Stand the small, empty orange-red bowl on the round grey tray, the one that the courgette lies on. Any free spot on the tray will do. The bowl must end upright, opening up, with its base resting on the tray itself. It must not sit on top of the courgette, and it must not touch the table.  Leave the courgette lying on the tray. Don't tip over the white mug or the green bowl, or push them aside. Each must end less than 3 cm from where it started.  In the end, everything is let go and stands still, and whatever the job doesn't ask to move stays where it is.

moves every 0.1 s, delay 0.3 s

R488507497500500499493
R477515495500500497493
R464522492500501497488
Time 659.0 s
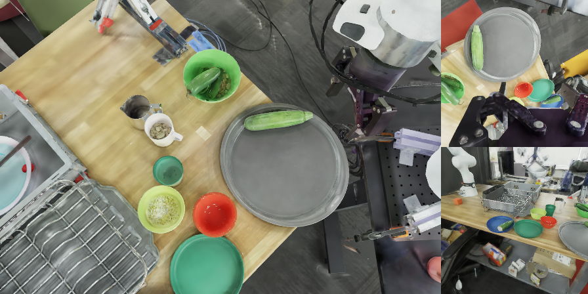C576 R556650305488595471525475407088e678555301

R455526490499501496494
R452527491499501496500
R451528493499501496494
R450528494500500496493
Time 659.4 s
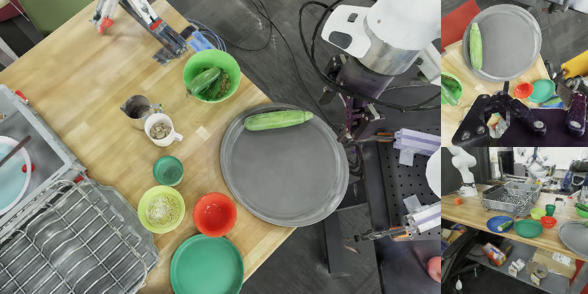C576 R552654303490595471525474407076e672553301

R451527495500500497495
R451528495500500497493
R451529494500500498493
R451529494500500498500
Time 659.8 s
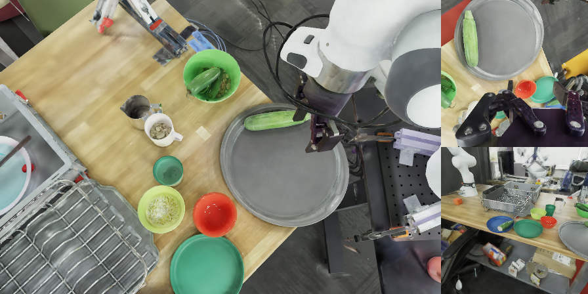C576 R541662300494595471522473406068e654549300

R451531494500500498494
R452532494500499498493
R452532494500499498500
R453533493500499498493
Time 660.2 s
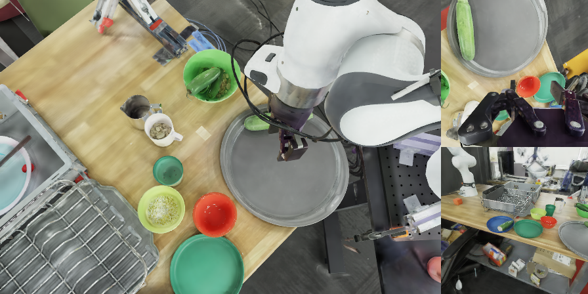C576 R529670297497595470521471406060e635549297

R454534491500500498493
R455534490500500498500
R457536488500499497500
R458537487
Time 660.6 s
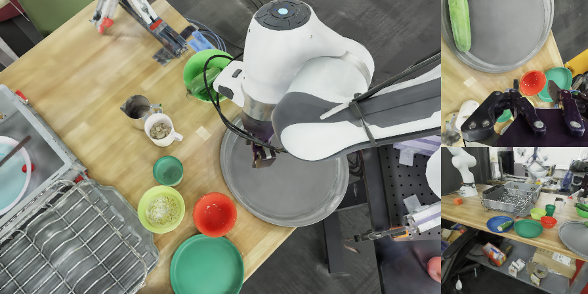C576 R518679295499595470519470406049e619553291

R460537486499499497500
R463539486499499497500
R467539487498499497500
R471536488498500497500
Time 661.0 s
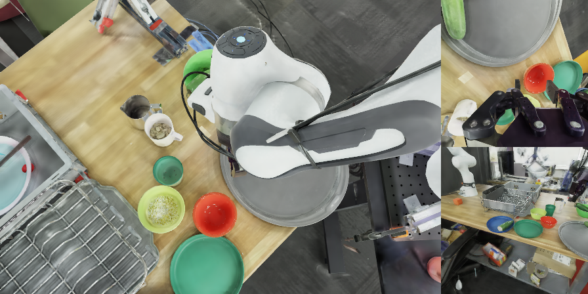C576 R508689291502596471518471406047e604560286

R476529490497500498500
R482524491497500499500
R486519492497500499500
R489515492
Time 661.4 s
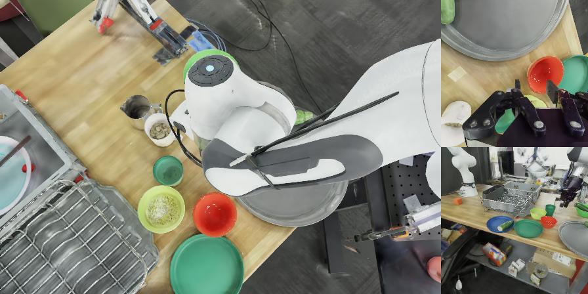C576 R500701288505596472518471406047e593568283

R491513493
R492511494
R492509494
R492509495
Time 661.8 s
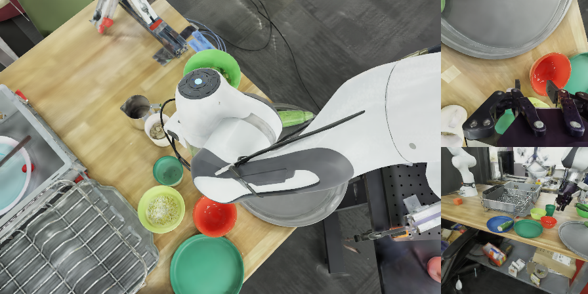C576 R498707286506596471517471406047e588573282

R491509495
R491509495
R491507497
R492504498
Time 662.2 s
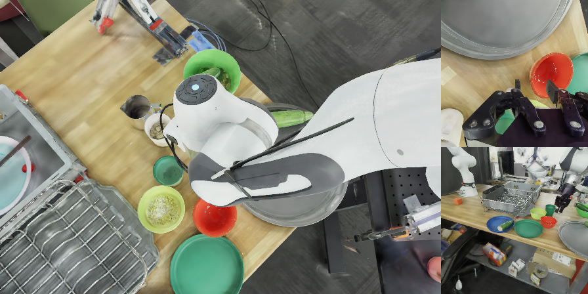C576 R497710285507595471516470406047e586575281

R492502499
R492501499498500503500
R493500498498500503500
R493500498
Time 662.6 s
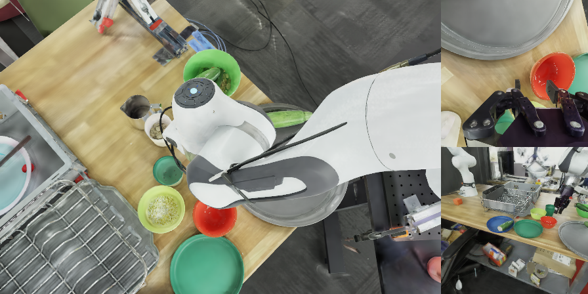C576 R497712284508595471516470406047e585576281

R495500499
R496500500
R498501500
hold
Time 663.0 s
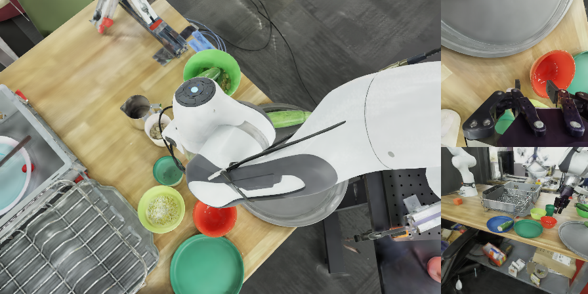C576 R496712284506595470517469406047e585577282

hold
hold
hold
hold
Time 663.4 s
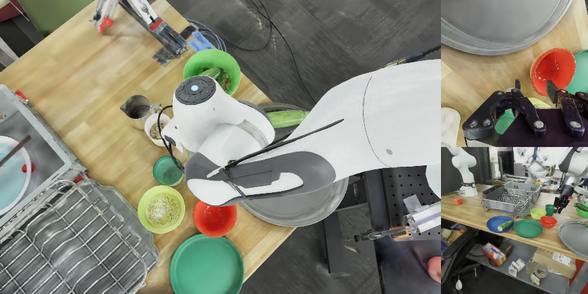C576 R495712284505595469517468407047e585577282

hold
R500509496
R501520492
R501527490
R502529490
R501526492
R499519495
R498514496
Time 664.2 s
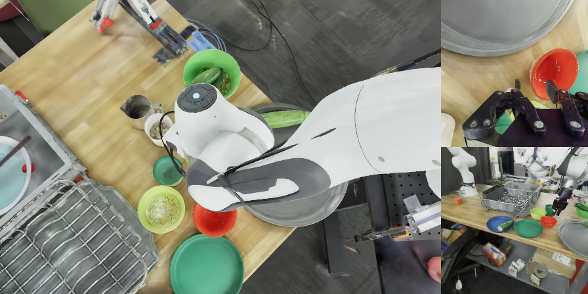C576 R495717281505595469517468407047e583579281

R498510497
R499509497
R499508498
R500508498
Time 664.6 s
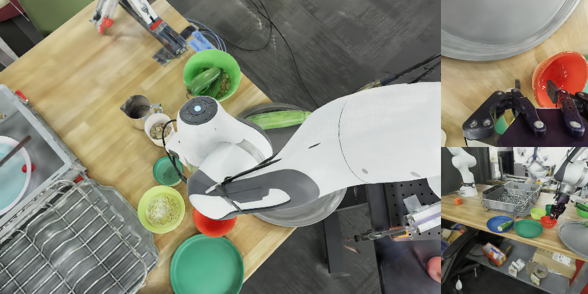C576 R496724279505595469517469407047e581583280

R500507498
R500507498
R499505499500500500460
R499503500500500500460
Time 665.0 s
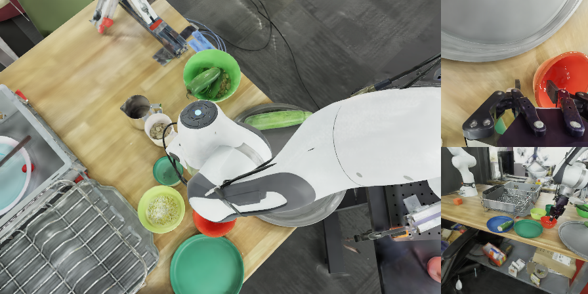C576 R496726279505595469517469407047e580584280

R499501500500500500460
R499500500500500500467
R499499500500500500477
R500500500500500500488
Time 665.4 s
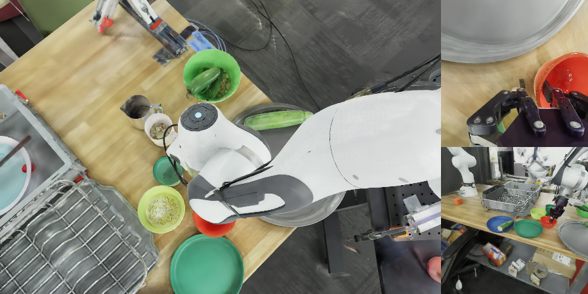C576 R496728278505595469517469407028e579585280

R500500500500500500493
R501500500500500500493
R500500500500500500493
hold
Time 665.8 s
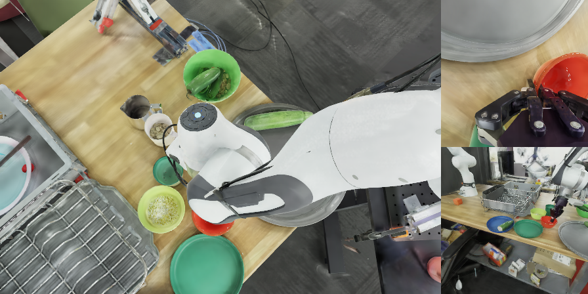C576 R496728278505595469517469407007e579585280

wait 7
R502489501
R503477502
R510464507
R518452512
R522459512
R523469509500499497493
R521481504500499496493
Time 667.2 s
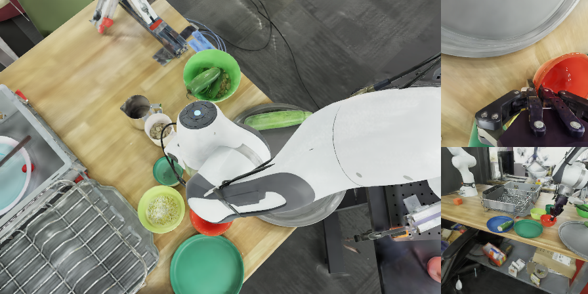C576 R494724279503595469518469407007e580583280

R519490502500499496493
R517493502501499496493
R515493502501499496493
R512492501501500497493
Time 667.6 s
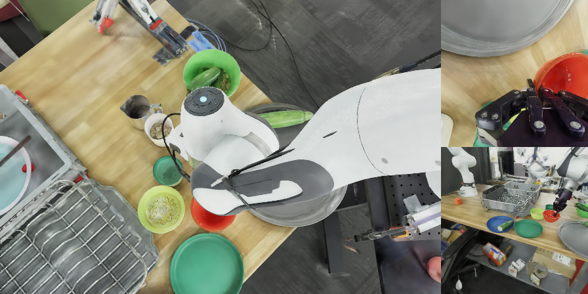C576 R496717281502595469518469407007e584578281

R507492500
R504494499
R501498499
hold
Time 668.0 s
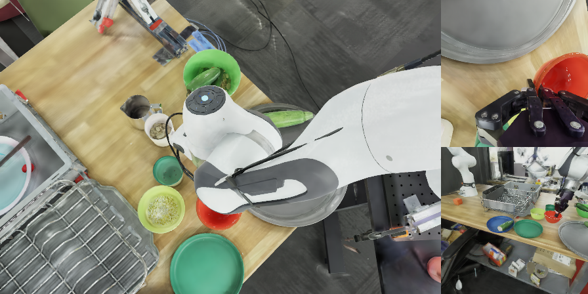C576 R499716281505595469518469407007e585576282

R499502500
R499503501
R498502501
R498502501
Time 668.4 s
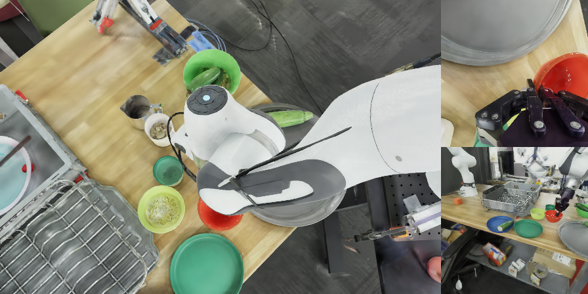C576 R500714281506595469517469407007e586575281

R498502501
R498502501
R498502501
R498502501
R498502501
R498502500
R498502500
R497502500
R497501500
R497500500
R497500500
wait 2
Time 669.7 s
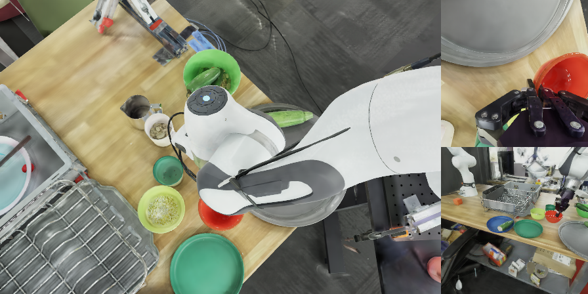C576 R500715281506595470517469406007e586575281

hold
hold
hold
R512498509
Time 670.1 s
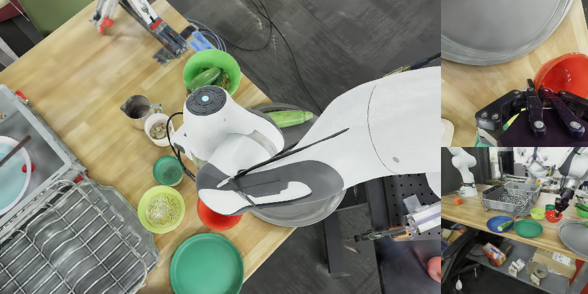C576 R500715281506595470517469406007e586575281

R524497518
R526496519
R535493522
R540490523
R545488525498498502493
R548489526498498502493
R550491526498498502493
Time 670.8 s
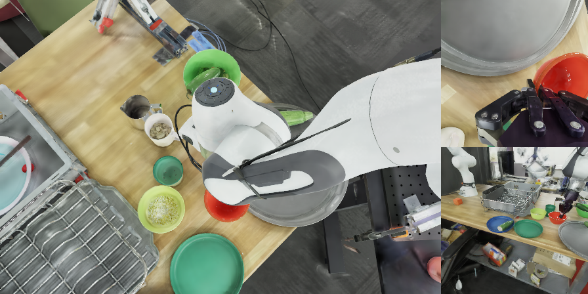C576 R505717287507595471515470406007e587574283

R549492525498499502493
R548498523498499502493
R544502520498499502493
R538505516498499503493
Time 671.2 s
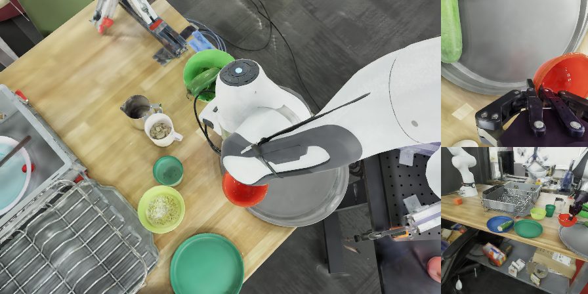C576 R517716296507595471516470406007e591570286

R530504511498500503493
R522506506498500503493
R515506502498500503493
R511507500498500503493
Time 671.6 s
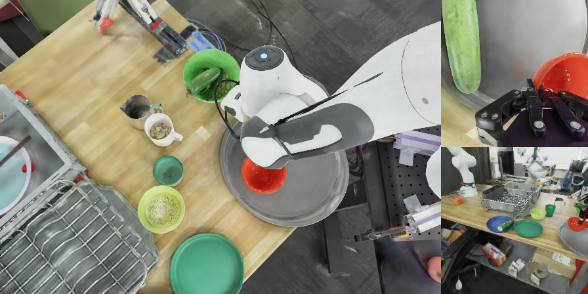C576 R528719304508595471516470406007e594567289

R508508499498500503493
R507509499499499503493
R506509499499499503493
R504510498
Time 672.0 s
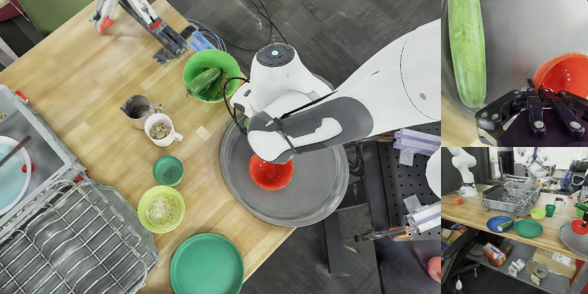C576 R532722306508595470516469406007e594567290

R503510497
R503509497
R502506497
R501503497
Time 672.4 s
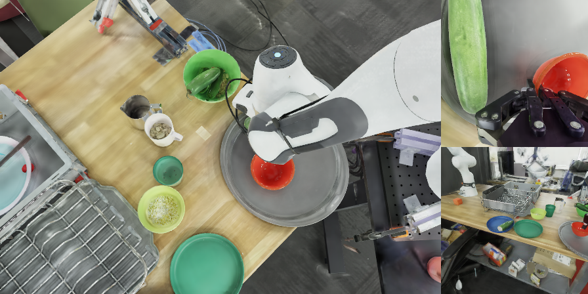C576 R533724306508595470517470406007e592568290

R500501497
R499500497498500502494
hold
hold
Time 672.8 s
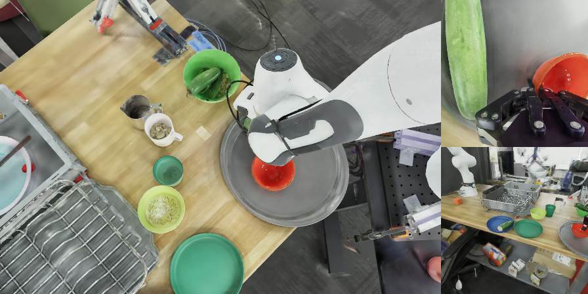C576 R534726306507595470517470406007e591569291

hold
hold
hold
hold
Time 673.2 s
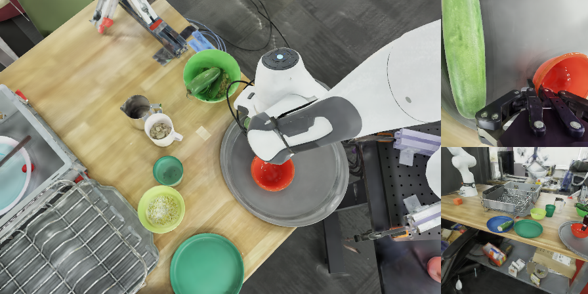C576 R533726306506595469517469407007e591569291

hold
R501499500500500500539
R501499500500500500539
R500498501500500501535
R500497501500500501526
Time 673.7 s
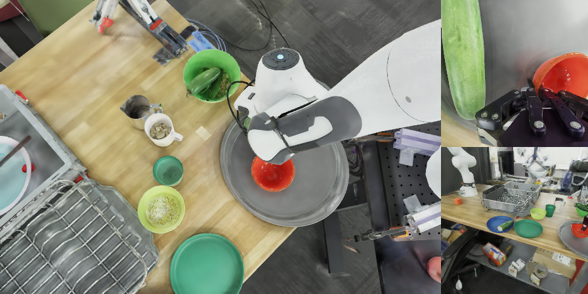C576 R534726305506595469518468407009e591569291

R500495501500500500516
R500493501500500500507
R500484504
R500476507
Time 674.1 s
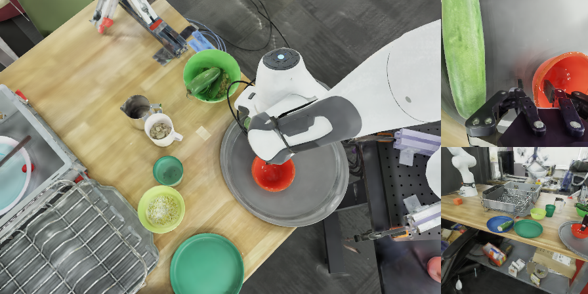C576 R534726306506595469518469407042e591569291

R501461510500500499540
R503449510500500498540
R505439506499501498539
R507433502499501497529
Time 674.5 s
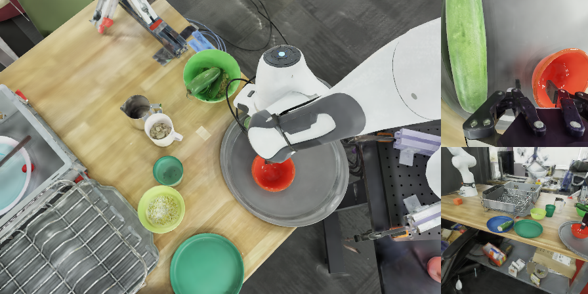C576 R532724307504595469518469407048e594568292

R509450498499501497520
R510468496500501497510
R511486496500501496500
R512497498501501495500
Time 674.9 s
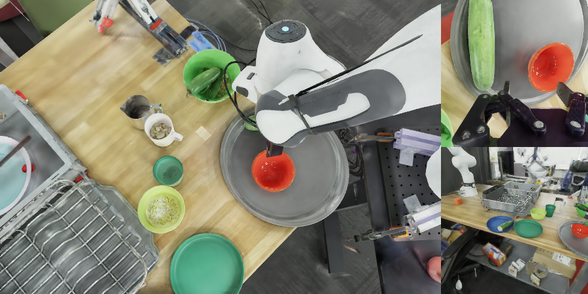C576 R530708310503595469519469407083e602561293

R510500499501501495500
R508499501501500495500
R505498501500500496500
R502498501
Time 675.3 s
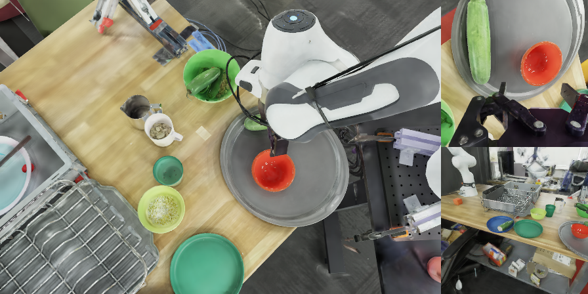C576 R532703309502595469519469407088e608557293

R499498501
R497498500
R497498500
R497499500
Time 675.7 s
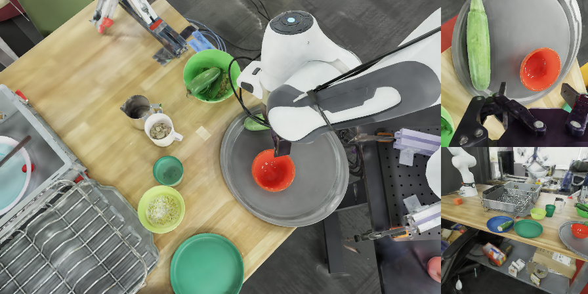C576 R534703309506595469518469407088e608557293

hold
hold
hold
hold
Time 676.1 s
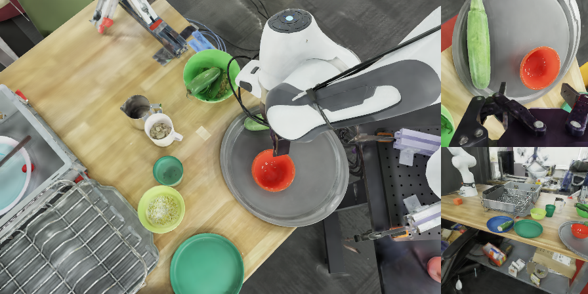C576 R533703309506595469517468407088e608557293

hold
hold
hold
hold
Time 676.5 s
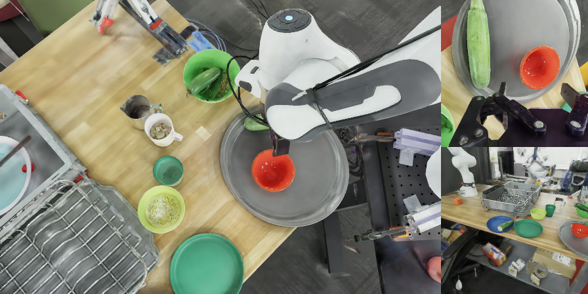C576 R533702309506595469517468407088e608557293

hold
hold
hold
hold
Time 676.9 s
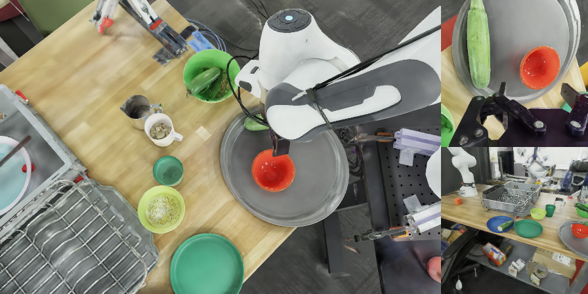C576 R533702309506595469517468407088e608557293

hold
hold
hold
hold
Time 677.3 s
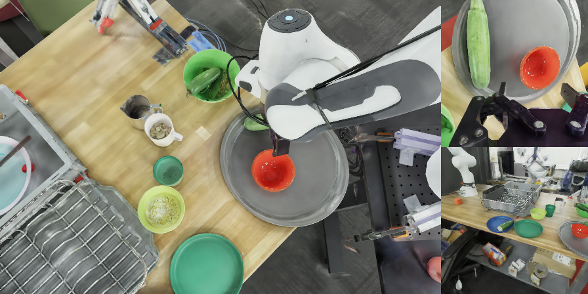C576 R533703309506595469517468407088e608557293

done
